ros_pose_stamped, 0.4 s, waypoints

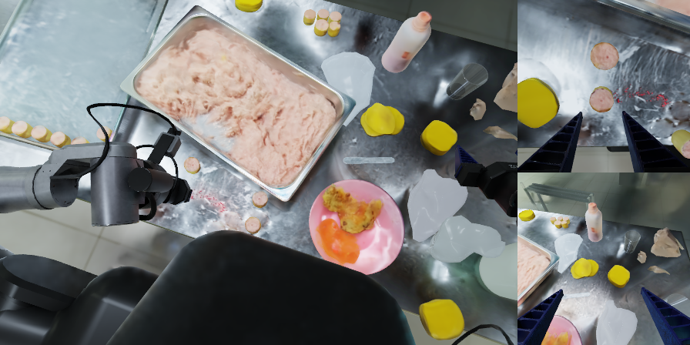R 444 -327 276, 80 20 -57, 24 -97 0, 103. L 244 241 66, 26 0 -96, 0 -100 0, 53. Camera 133 -2 807, 27 9 -96, 31 -95 0
right_pose: {position: {x: 0.4435, y: -0.3267, z: 0.2762}, orientation: {x: -0.879, y: -0.108, z: -0.461, w: 0.059}}
right_gripper: {position: 0.1034}
left_pose: {position: {x: 0.2437, y: 0.2405, z: 0.0656}, orientation: {x: 0.991, y: 0.000, z: 0.133, w: 0.002}}
left_gripper: {position: 0.0530}

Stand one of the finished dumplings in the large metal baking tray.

left_pose: {position: {x: 0.2541, y: 0.2410, z: 0.0205}, orientation: {x: 0.991, y: -0.001, z: 0.131, w: 0.004}}
left_gripper: {position: 0.0431}
